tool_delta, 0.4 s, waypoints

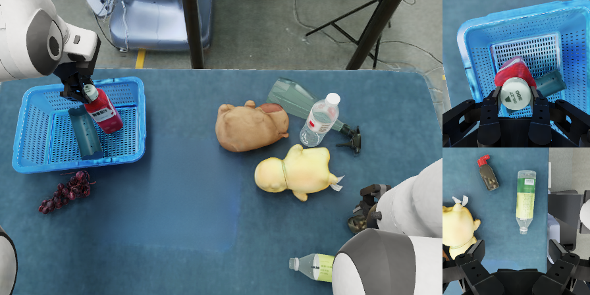R 231 566 68, -1 100 -2, -8 -2 -100, 85. L -359 672 448, 0 100 -1, -6 -1 -100, 36. Camera 860, -2 92 39, 100 2 0

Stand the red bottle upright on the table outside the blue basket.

L503505372500500500464
